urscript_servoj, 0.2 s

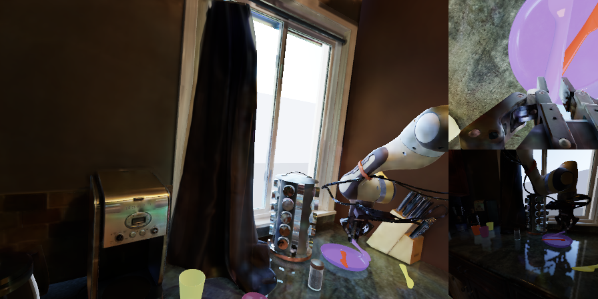R joints -36 29 -1 -106 3 143 -3, 539 -402 88, 10 -6 -99, 59 81 1, 20. Camera 52 587 523, 86 -51 -9, -50 -86 8
servoj([-0.6275, 0.5097, -0.0178, -1.8533, 0.0524, 2.4954, -0.0572])
rq_move(196)

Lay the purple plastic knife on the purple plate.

servoj([-0.5786, 0.5892, -0.0269, -1.7340, 0.0267, 2.4359, 0.0006])
rq_move(255)
